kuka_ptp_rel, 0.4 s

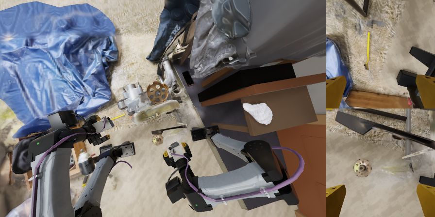R joints 112 92 66 -70 29 97, -20 -47 306, 48 8 -87, 27 -96 6, 93. L joints 15 67 48 -69 9 86, 176 331 299, 6 -14 -99, -95 -31 -2, 92. Camera 178 33 855, 8 -10 -99, -18 -98 9

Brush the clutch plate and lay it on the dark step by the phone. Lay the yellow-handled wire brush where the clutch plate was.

R: PTP_REL {A1 1.49, A2 9.21, A3 -0.08, A4 10.73, A5 -0.27, A6 0.52}
L: PTP_REL {A1 8.02, A2 9.07, A3 -5.00, A4 11.58, A5 -0.52, A6 8.97}
L: GRIP(92.9)
